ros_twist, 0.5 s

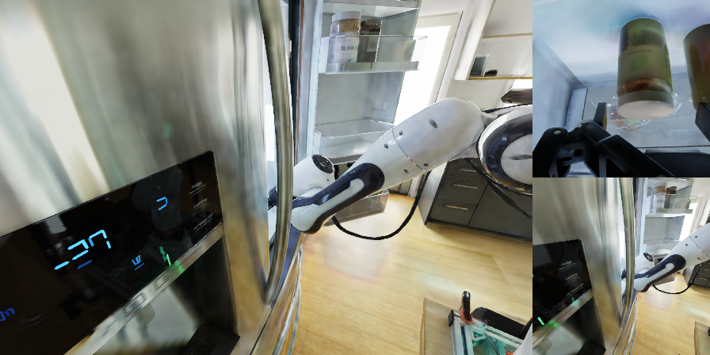R 737 -94 141, 69 -7 -72, 8 100 -2, 82. Camera 322 455 607, 52 -74 -43, -82 -57 -3

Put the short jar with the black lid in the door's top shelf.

twist: {linear: {x: -0.104, y: -0.051, z: 0.046}, angular: {x: 0.01, y: 0.08, z: -0.33}}
gripper: {position: 0.065}
